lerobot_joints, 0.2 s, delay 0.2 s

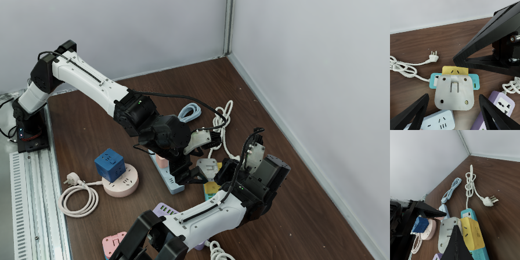R joints 23 135 109 -16 -58 3, 473 -43 142, 3 93 -36, 76 -26 -60, 0. L joints -52 132 116 -38 -25 -30, 415 -16 119, 66 -16 -74, -24 -97 0, 87. Camera 185 -572 896, 24 64 -73, 94 -35 0
{"right_j1.pos": 23.1, "right_j2.pos": 134.7, "right_j3.pos": 109.0, "right_j4.pos": -15.8, "right_j5.pos": -58.3, "right_j6.pos": 3.1, "right_grip.pos": 0, "left_j1.pos": -52.0, "left_j2.pos": 132.2, "left_j3.pos": 116.0, "left_j4.pos": -37.6, "left_j5.pos": -24.6, "left_j6.pos": -29.6, "left_grip.pos": 93}

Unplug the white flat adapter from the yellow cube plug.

{"right_j1.pos": 23.2, "right_j2.pos": 136.7, "right_j3.pos": 106.4, "right_j4.pos": -13.1, "right_j5.pos": -57.7, "right_j6.pos": 3.6, "right_grip.pos": 0, "left_j1.pos": -50.9, "left_j2.pos": 135.0, "left_j3.pos": 118.5, "left_j4.pos": -36.6, "left_j5.pos": -23.3, "left_j6.pos": -28.8, "left_grip.pos": 94}
